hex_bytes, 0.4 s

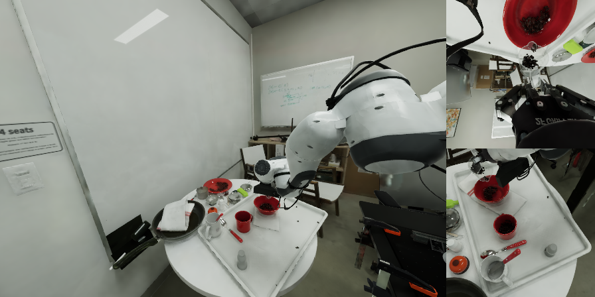R 264 458 813, 33 61 72, -90 -3 44, 24. Camera 658, -2 26 97, 100 7 0

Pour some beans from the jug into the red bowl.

8D37F97827F7549806FFF
